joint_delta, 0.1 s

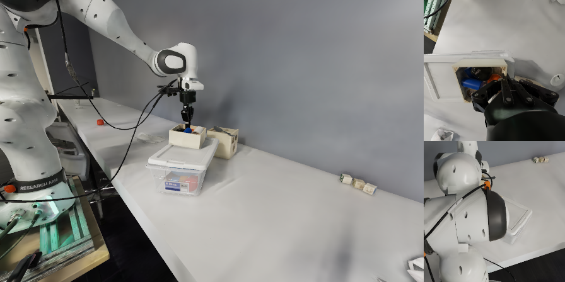R joints -18 -3 4 -122 0 121 40, 520 -129 183, 0 0 -100, 80 60 0, 6. Camera 63 -749 370, 67 67 -32, 71 -70 5

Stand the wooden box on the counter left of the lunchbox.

R506495508538497455538494
